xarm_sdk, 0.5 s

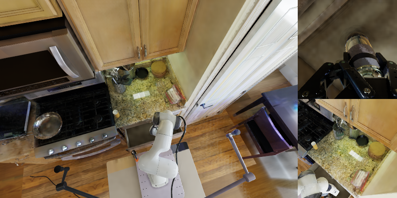R 362 -220 -298, 6 -8 -100, 62 78 -2, 54. Camera 4 59 1400, 42 -11 -90, -25 -97 0
arm.set_servo_cartesian([361.6, -219.8, -297.6, -178.7, 5.5, 141.6])
arm.set_gripper_position(526)

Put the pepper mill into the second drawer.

arm.set_servo_cartesian([364.7, -212.7, -313.9, -180.2, 6.0, 142.0])
arm.set_gripper_position(146)
